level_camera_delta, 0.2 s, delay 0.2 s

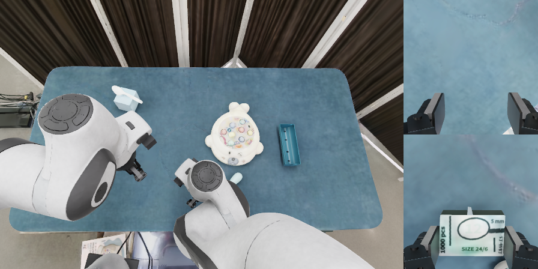R 20 796 84, 0 100 0, 64 0 77, 48. L -176 597 133, 0 100 0, 71 0 -70, 49. Camera 852, 2 93 35, 100 -2 0

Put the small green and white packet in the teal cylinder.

R522415510499495500482 L500500500500500500501
